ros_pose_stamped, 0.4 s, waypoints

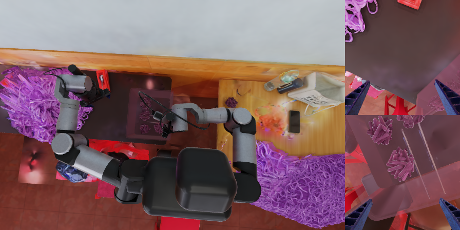R 226 106 163, -9 29 -95, 91 -37 -20, 102. L 337 515 199, -7 4 -100, 55 -83 -7, 102. Camera 195 70 1154, 10 1 -100, 8 -100 0
right_pose: {position: {x: 0.2257, y: 0.1064, z: 0.1625}, orientation: {x: -0.828, y: -0.540, z: -0.039, w: 0.147}}
right_gripper: {position: 0.1022}
left_pose: {position: {x: 0.3368, y: 0.5149, z: 0.1992}, orientation: {x: -0.957, y: -0.287, z: 0.027, w: 0.029}}
left_gripper: {position: 0.1021}

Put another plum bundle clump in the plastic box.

right_pose: {position: {x: 0.2557, y: -0.0072, z: 0.1684}, orientation: {x: -0.850, y: -0.510, z: -0.020, w: 0.131}}
right_gripper: {position: 0.1032}
left_pose: {position: {x: 0.3366, y: 0.5150, z: 0.1991}, orientation: {x: -0.957, y: -0.287, z: 0.027, w: 0.029}}
left_gripper: {position: 0.1034}
